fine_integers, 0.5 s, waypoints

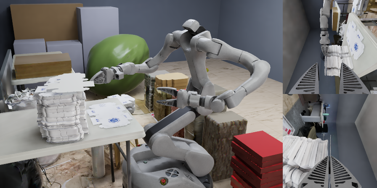R 671 14 287, 79 61 0, 0 1 100, 1. L 339 263 240, 72 -70 -1, 0 1 -100, 69. Camera 965 1687 814, -32 -88 -34, -94 34 0
67143,1389,28747,8157,16758,16698,125,33906,26297,23953,-7414,17563,-17432,6919

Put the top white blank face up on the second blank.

53707,-8742,36956,9361,16006,17685,0,33915,26308,23950,-7414,17569,-17423,7010
